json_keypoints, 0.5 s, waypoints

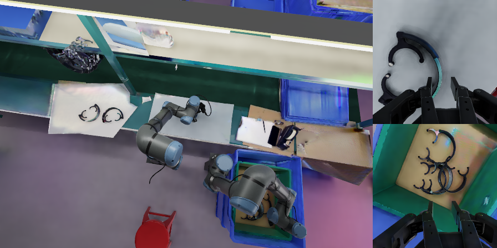R -313 -657 66, 0 0 -100, 48 -88 0, 34. L 330 25 63, -9 2 -100, -84 -53 6, 35. Camera -108 0 1429, 27 4 -96, 16 -99 0
{"right": {"points": [-312.4, -656.8, 185.7, -325.8, -633.2, 65.7, -299.9, -681.1, 65.8]}, "left": {"points": [340.6, 22.9, 182.4, 307.2, 10.4, 64.6, 353.3, 39.5, 61.2]}}

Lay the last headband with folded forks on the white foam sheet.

{"right": {"points": [-312.4, -656.7, 185.7, -325.8, -633.3, 65.7, -300.0, -680.9, 65.7]}, "left": {"points": [339.0, 23.2, 148.1, 320.0, 20.2, 29.2, 336.9, 30.9, 28.0]}}
